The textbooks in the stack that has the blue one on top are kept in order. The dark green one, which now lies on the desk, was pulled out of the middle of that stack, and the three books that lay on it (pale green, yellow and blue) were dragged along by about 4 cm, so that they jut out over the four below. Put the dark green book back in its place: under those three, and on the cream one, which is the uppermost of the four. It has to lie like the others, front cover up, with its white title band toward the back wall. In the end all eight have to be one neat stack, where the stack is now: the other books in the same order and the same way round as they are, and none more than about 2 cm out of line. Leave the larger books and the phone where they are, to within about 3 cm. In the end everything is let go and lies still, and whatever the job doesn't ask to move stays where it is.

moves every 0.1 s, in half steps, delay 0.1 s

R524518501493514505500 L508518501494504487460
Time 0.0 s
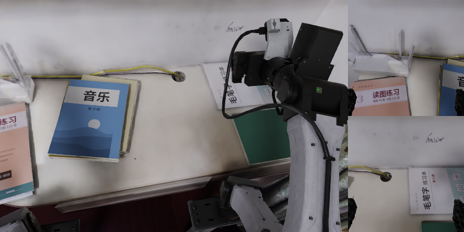C558 R556606360484554583598499519094 L410606334482552583598502520094

R550536503486528510500 L516538503489510473460
R548536503486526510500 L518536501491510474479
R557550502481532515500 L526546501488514465500
R563556502479536516500 L535550498487516459500
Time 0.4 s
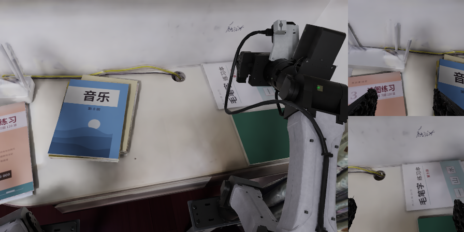C558 R561609361490556582599502510094 L410610335488557581598496517054

R551546499481532515500 L533540498491514464500
R555550498479534514500 L537546499487516459500
R562554497479538516500 L541550498486516455500
R554544496483532513500 L535540496489514461500
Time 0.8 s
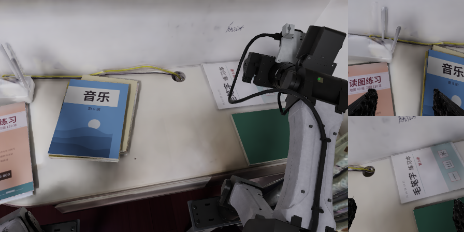C558 R569616362498563577599509495094 L412616336501563578598482513054

R558550495481536515500 L538546495487514459500
R562554495479538516500 L540546495486516455500
R552546495481532515500 L535538496489514461500
R556550494479536514500 L538544495488516457500
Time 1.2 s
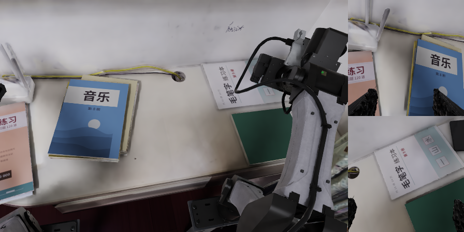C558 R580624363507571570596514475094 L415624337517567572593465510054

R560550493479540516500 L542544494488518455500
R552538494483534513500 L536534493491516462500
R558542495481538513500 L540540493487516459500
R564538496483540513500 L544540492488518455500
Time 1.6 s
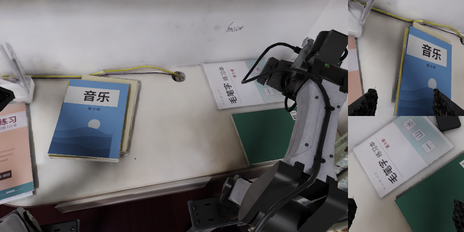C558 R586631363512578562591517461094 L417630337530567568588452509054

R554526496486534510500 L538530491491516462500
R562528497486538512500 L539536489490516457500
R565524498486540512500 L543536490490518455500
R555516498488534508500 L538528491491516460500
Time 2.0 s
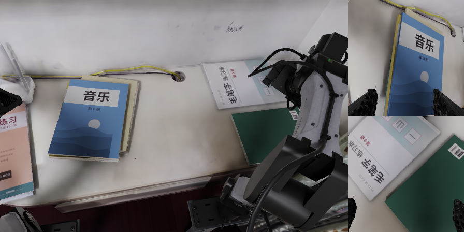C558 R595638363516584552581519444094 L420637338545565561579439507054

R560526497484536509500 L541532489490516455500
R564532496482540511500 L543530490490516453500
R556522496486534510500 L539522489492512458500
R560532493482538511500 L539528487488514455500
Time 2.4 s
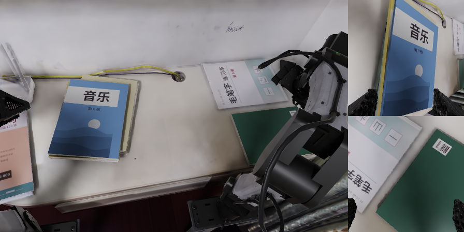C558 R604644364519589541570518431094 L423644338559561553569428507054

R563534489479542512500 L543526488489514451500
R554522492484534509500 L537518489492512458500
R557534488482538511500 L539518489490512453500
R558538484477542512500 L543518490489512449500
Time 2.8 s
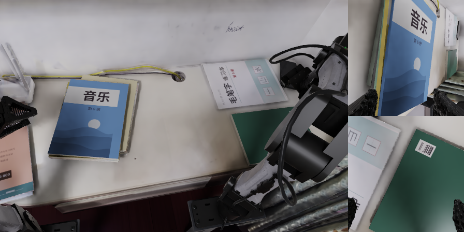C558 R612650364519593532558516420094 L426651338570555546559419508054

R551528489482534509500 L539510489490510453500
R554536486479536512500 L536516491490508457500
R548534481479536512500 L532510494493506460500
R549528487480536510500 L530512493491504462500
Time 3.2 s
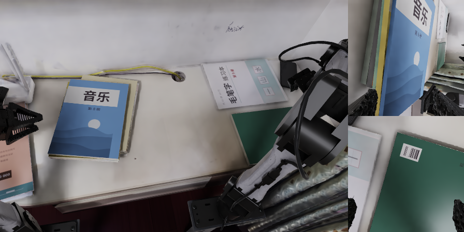C558 R619654365519595523546513412094 L428657338578547540548413509054

R540530481480532510500 L528516493492504468500
R528526479480528510500 L523508494497502475500
R524520478482524509500 L523506494498500479500
R521518477484520507500 L522508494498498479500
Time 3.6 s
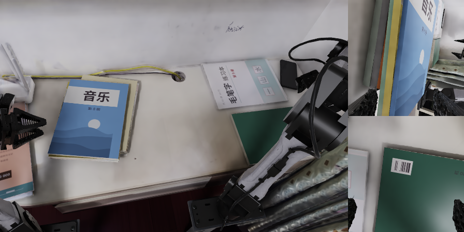C558 R627658366518597516533509406094 L429663337583542537541409511054

R517518477484518507500 L521508496497498481500
R515516476484516507500 L516508499499498484500
R514516478484516507500 L516506501499498484500
R512516478484516507500 L516506499499498484500
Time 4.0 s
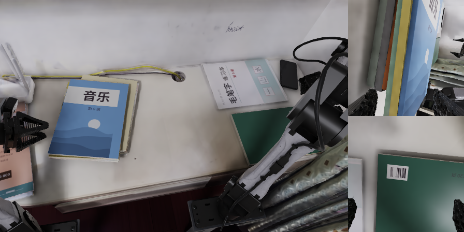C558 R629660366517598512528508404094 L429666337584541537540409511054

R512516478484514507500 L516506499499498484500
R508514477487512506500 L517500497499498484500
R504512476487510506500 L517494497499498486500
R502508478489508504500 L517488497499498486500
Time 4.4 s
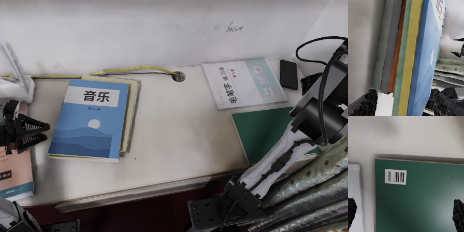C558 R630661366516598511525506403094 L429669337584540536539409511054

R500508478489508504500 L517488497499498486500
R502508480489508504500 L517486497497498483500
R502508480489508504500 L517486497497498483500
R501508482489506502500 L517488497497498485500
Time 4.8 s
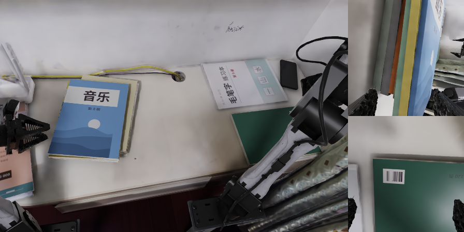C558 R630661365515598509523505403094 L430669337584539537539408510054

R501506486493504503500 L513488494494498487500
R498502491 L509490494494498491500
L505494495495500495500
L503498496
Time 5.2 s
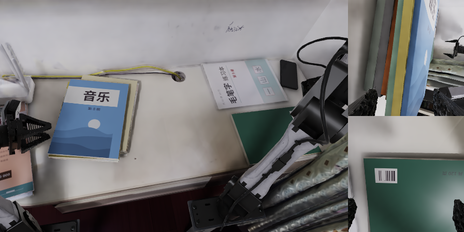C558 R631662363514599505521502402094 L431667337586535538533406511054

hold
hold
hold
hold
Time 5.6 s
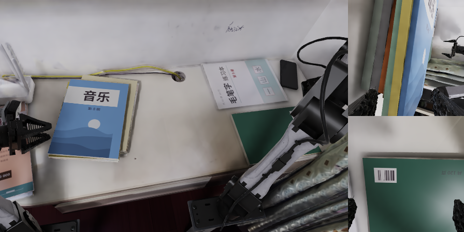C558 R631662363514599505521502402094 L432667337586535537533406512054

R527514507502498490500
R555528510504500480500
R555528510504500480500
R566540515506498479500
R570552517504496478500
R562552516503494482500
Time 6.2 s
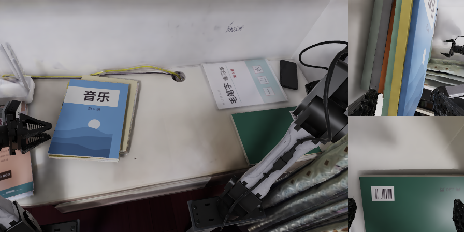C558 R638666363521598505518501402094 L432667337586535537533406512054

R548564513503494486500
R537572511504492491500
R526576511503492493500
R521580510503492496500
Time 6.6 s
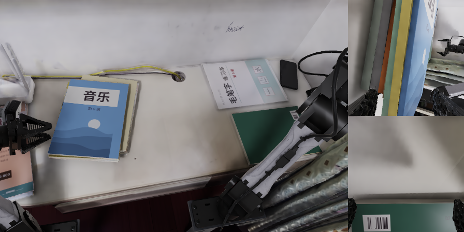C558 R644676364524597505518500402094 L432667337586535537533406512054

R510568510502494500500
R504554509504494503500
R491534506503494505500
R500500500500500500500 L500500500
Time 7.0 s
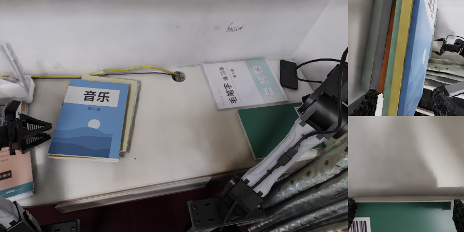C558 R645682364523597504518499402094 L432667337586535537533406512054

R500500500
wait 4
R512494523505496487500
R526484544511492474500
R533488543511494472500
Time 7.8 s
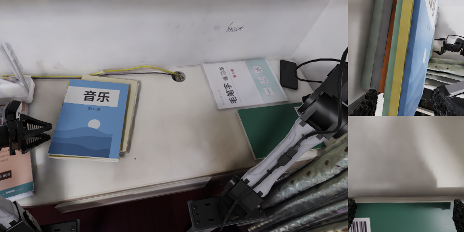C558 R646682364525597504518499402094 L432667337586535537533406512054

R533496539511494472500
R521510526508494479500
R513522517505494487500
R506526513504494491500
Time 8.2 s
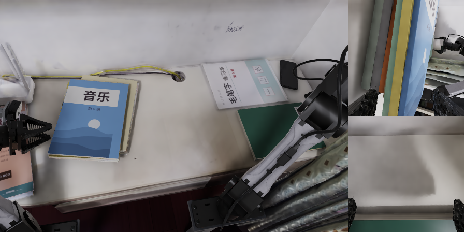C558 R649681367533594507519501402094 L432667337586535537533406512054

R503530515503494493500
R498534512501494496500
R496532511500494498500
R488526508500494502500
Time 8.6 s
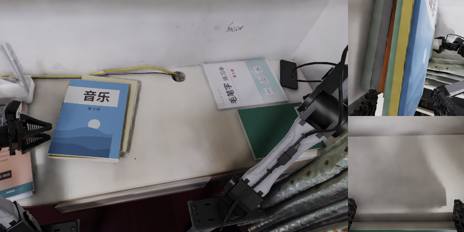C558 R650685368534594507518501402094 L432667337586535537533406512054

R482518507501494506500
R473518505500494512500
R461516501499494518500
R451516499498494524500
R440514497496494532500
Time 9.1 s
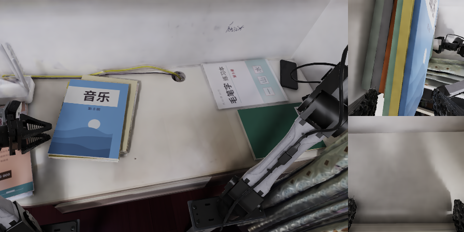C558 R649685368532594507519501402094 L432667337586535537533406512054

R436514494496494534500
R434514494496496534500
R436514494496496532500
R440516495496496530500
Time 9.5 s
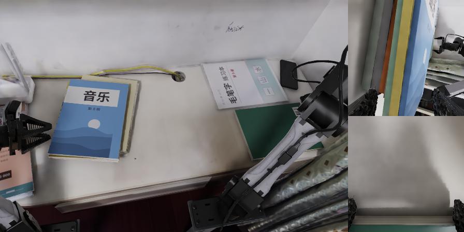C558 R645685367523597505519500402094 L432667337586535537533406512054

R442516495497496528500
R442516495497496526500
R442516495497496526500
R444516496498496524500
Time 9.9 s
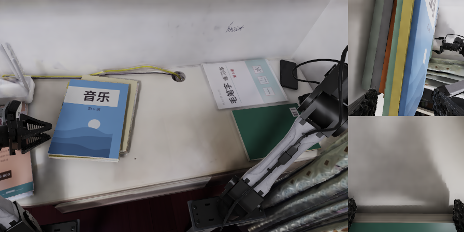C558 R642685366518598504519500402094 L432667337586535537533406512054

R450514497498496522500
R455514500499496518500
R459512500499496516500
R461512501499496516500
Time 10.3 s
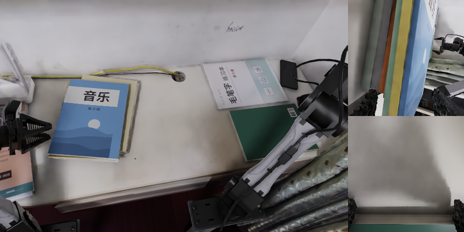C558 R640685365515599503519500402094 L432667337586535537533406512054

R461512501499496516500
R461512501499496516500
R465512502499496514500
R473510503500498510500
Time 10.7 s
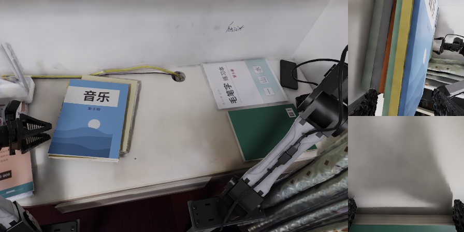C558 R638686365511599503520501402094 L432667337586535537533406512054

R484508501501498506500
R492508499
R495508495
R499506496
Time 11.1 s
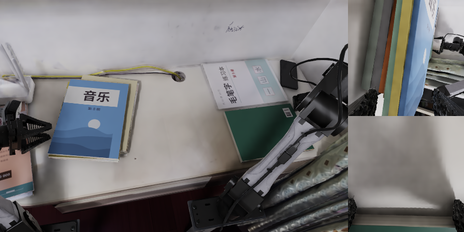C558 R636686366508600504520502402094 L432667337586535537533406512054

R499506494
R499506496
R499506496
R499506496
R499506496
R499506496
R499506496
R499506496
R486504489
R474502485
R451504477498502502500
R436504472
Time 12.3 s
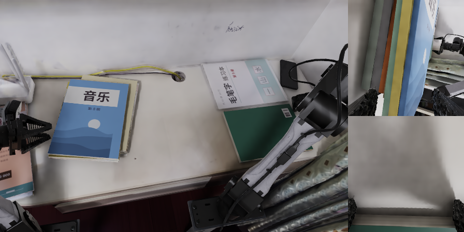C558 R634686365509599504521502402094 L432667337586535537533406512054

R421504465498506502500 L511508504
R412504461498506502500 L522514510500498498500
R500500500500500500500 L500500500500500500500
R500500500 L500500500500500500500
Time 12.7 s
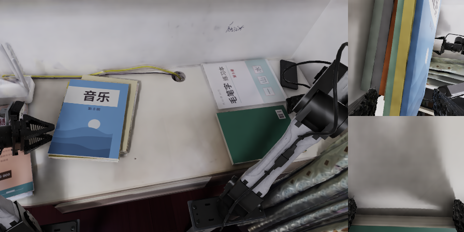C558 R626686362508600504520502402094 L434668337586536535534407512054

R529502518 L493496503
R523502506 L496496501
R524500502 L494496501
R524502502 L494496501
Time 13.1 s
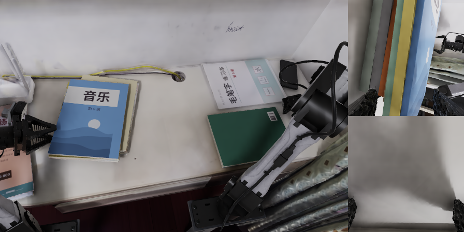C558 R625686363506600504521502402094 L434668337587536535534407512054

R516496501500500492500 L494496501
R510492500500500490500 L496496501
R494494499500500492500 L496496501
R483494495499500494500 L496496501
R466496484 L496496501
R450496474498504498500 L496496501
R435496465498504502500 L498498502
R432498463497506504500 L498498500
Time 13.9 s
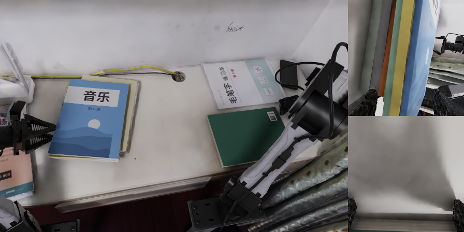C558 R621686361507600504521502402094 L434668337586536535534407512054

R426498460497506504500 L503502505500498498500
R421498457497506506500 L506504511501496496500
R500500500500500500500 L500500500500500500500
R500500500
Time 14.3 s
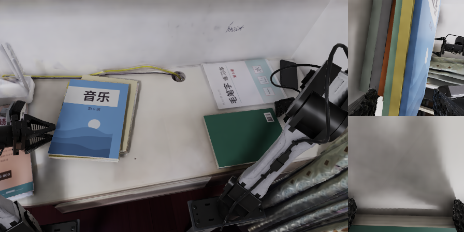C558 R616686358507600504520502402094 L434668337586536535534407512054

R523502519
R520502514
R517502507
R515502505
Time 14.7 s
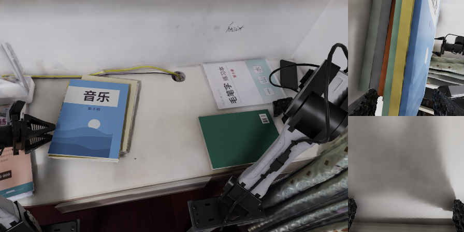C558 R615686359505600503520502402094 L434668337586536535534407512054

R515502505
R509496504500500498500
R504490503
R494490499
R483492493
R474492487
R467492480498502498500
R461492478
R461492478
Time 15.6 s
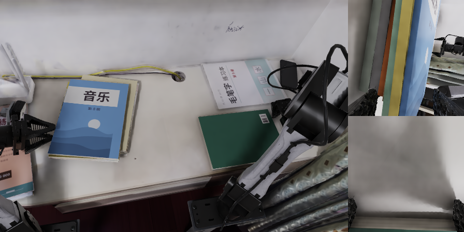C558 R613686357505600503519502402094 L434668337586536535534407512054

R460492476
R458492474498504500500
R456492473
R456494473
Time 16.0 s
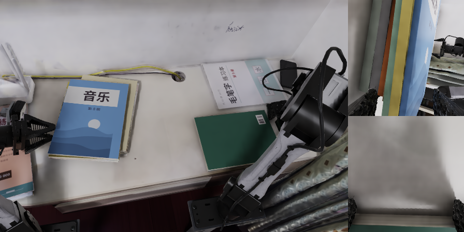C558 R608686355505600503518502402094 L434668337586536535534407512054

R454492473
R454494473
R455494471498504500500
R455494471
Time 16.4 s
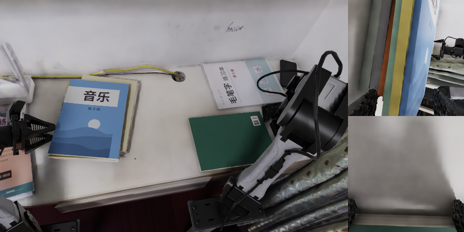C558 R603686353505600504518502402094 L434668337586536535534407512054

R455494471
R455494471
R455494471
R455494469498504500500
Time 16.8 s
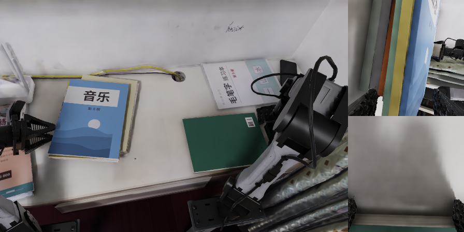C558 R598686350506600503517502401094 L434668337586536535534407512054

R455494469
R455494469
R455494469 L507504505500498498500
R455494469 L512510510
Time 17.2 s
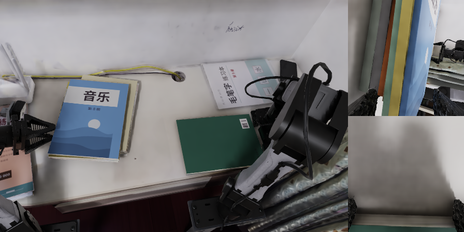C558 R593686347506600503516502401094 L434668337586536535534407512054

R455494469498504502500 L525514517
R457494468 L537516521
R455494467 L541512518
R454494465 L531504518503496496500
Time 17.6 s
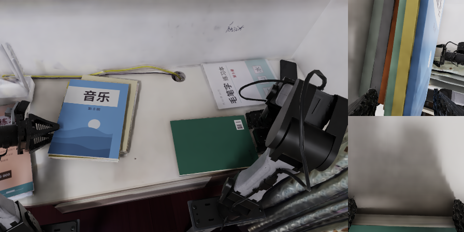C558 R588686345507600504515502401094 L437670338586537534535407513054

R454494465498504502500 L517500517505494497500
R454494465 L510500512505494497500
R454494465498506502500 L511490508503496496500
R454494465498506502500 L509478504
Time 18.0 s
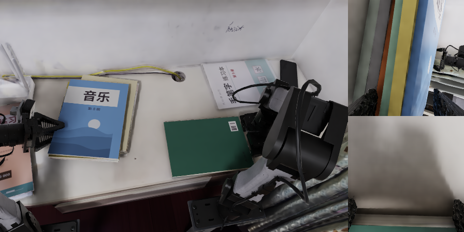C558 R583686342507600504515502401094 L439670340586537536535407513054

R454496465497506504500 L510470502
R456496463497506504500 L508466500503498494500
R456496463497506504500 L501470494500498492500
R454496461497506504500 L492470488500498490500
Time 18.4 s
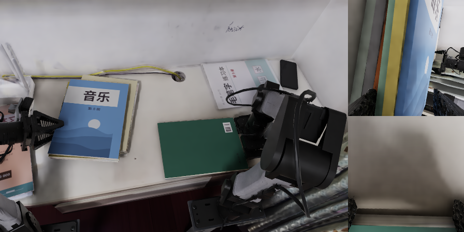C558 R578686340508600504514503401094 L438669340585539536537408512054

R454496461497508504500 L487472483500498490500
R454496461497508506500 L481478480498498487500
R456496461497508506500 L489490484498498487500
R460496464497506506500 L496504487498500487500
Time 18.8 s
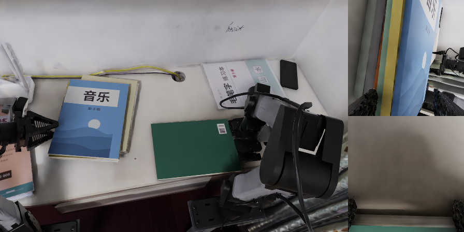C558 R573686337508600504514502401094 L435666338584539537538408511054

R464496467497506504500 L502516490498500489500
R473496471497506504500 L503514494498500491500
R477496471497506504500 L502514498498500491500
R477496471497504504500 L502516498498500491500
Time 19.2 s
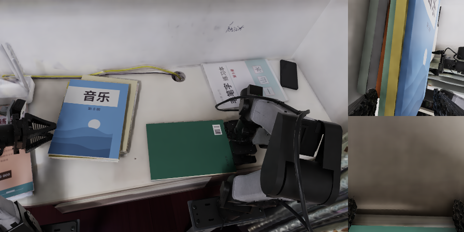C558 R569686335508600503512502401094 L434667337585537536536407510054

R473496471 L502520498498498491500
R473496471 L502518498497498493500
R479496474 L502514500499498494500
R484496475 L502514500499498494500
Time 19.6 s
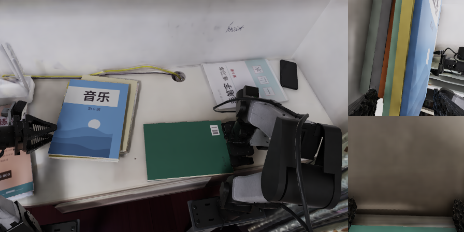C558 R567686334508600503512502401094 L435668337586537536535407511054

R488496477 L502514500
R490496478 L502512500
R490496478 L502510500
R490496478 L502510500
